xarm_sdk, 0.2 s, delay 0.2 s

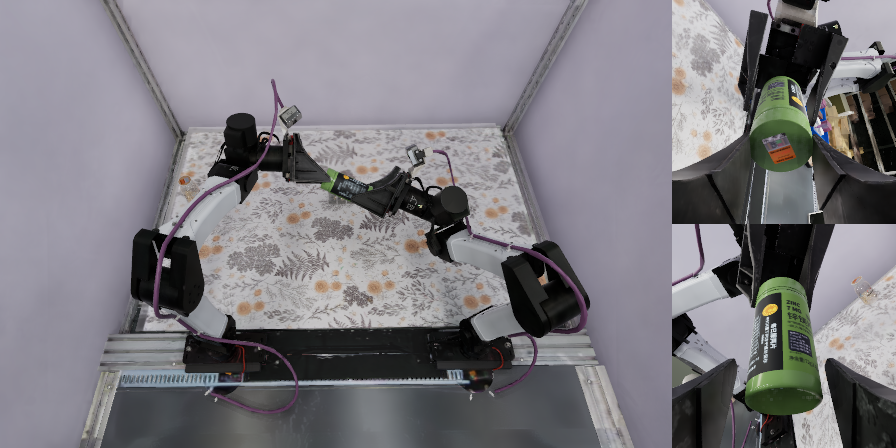R 270 -22 301, 33 91 26, 72 -7 -69, 75. L 302 49 323, 0 -100 -6, -54 -4 84, 49. Camera -196 25 966, 51 0 -86, -1 -100 -1
right.set_servo_cartesian([270.1, -22.3, 301.3, -69.7, -42.7, -34.2])
right.set_gripper_position(734)
left.set_servo_cartesian([301.9, 48.6, 323.0, 93.8, -32.8, -2.3])
left.set_gripper_position(480)

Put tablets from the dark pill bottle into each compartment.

right.set_servo_cartesian([270.1, -22.3, 301.0, -69.7, -42.7, -34.1])
right.set_gripper_position(323)
left.set_servo_cartesian([302.0, 49.0, 323.5, 93.8, -33.0, -2.3])
left.set_gripper_position(59)
